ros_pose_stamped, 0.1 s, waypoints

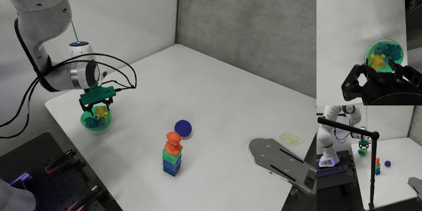R 423 225 105, 0 1 -100, -95 32 0, 72. Camera 193 -396 705, 52 51 -68, 70 -71 0
pose: {position: {x: 0.4234, y: 0.2254, z: 0.1050}, orientation: {x: -0.584, y: 0.812, z: 0.002, w: 0.002}}
gripper: {position: 0.0723}

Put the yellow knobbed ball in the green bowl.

pose: {position: {x: 0.4233, y: 0.2224, z: 0.1731}, orientation: {x: -0.583, y: 0.813, z: 0.001, w: 0.001}}
gripper: {position: 0.0717}
